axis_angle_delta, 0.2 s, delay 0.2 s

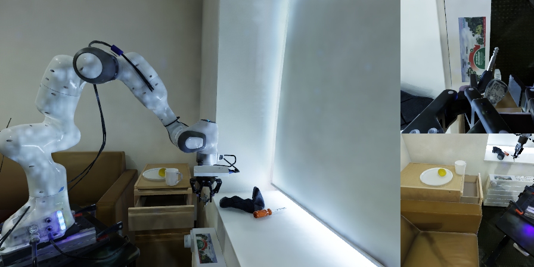R 454 -366 462, 2 6 -100, -66 75 3, 39. Camera -209 -852 852, 78 61 -12, 61 -79 0

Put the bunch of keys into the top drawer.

position: 0.4 6.5 0.2; rotation: -0.33 -0.55 -0.77 2.3; gripper: 0.1
